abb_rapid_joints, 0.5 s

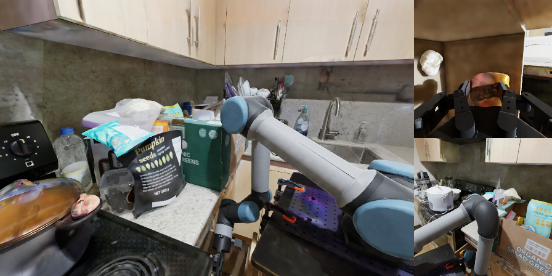R joints -195 -22 118 -149 -43 137, 401 221 206, -21 81 -54, -9 54 84, 46. Camera 220 575 885, 50 -81 -31, -85 -53 1
MoveAbsJ [-194.5,-21.7,117.6,-148.8,-43.0,136.8], vmax, fine, tool0;
g_MoveTo 46.3;

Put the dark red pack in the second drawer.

MoveAbsJ [-190.0,-17.2,115.8,-158.8,-54.3,145.8], vmax, fine, tool0;
g_MoveTo 17.3;
